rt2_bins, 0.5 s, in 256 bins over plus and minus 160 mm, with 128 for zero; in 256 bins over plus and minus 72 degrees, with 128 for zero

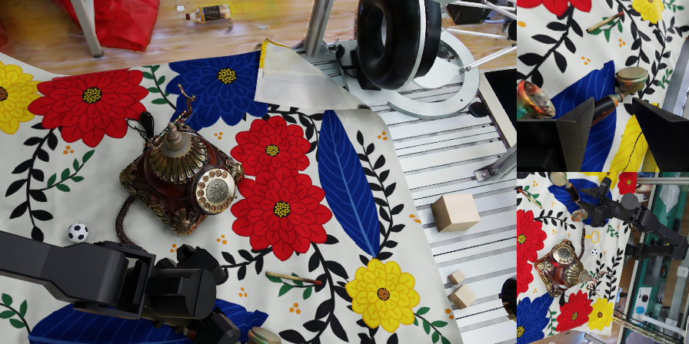R 481 -179 86, 51 -18 -84, 45 -77 44, 46. Camera 483 -278 810, 15 42 -90, 97 -22 6

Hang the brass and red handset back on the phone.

0 112 121 121 177 120 64 119
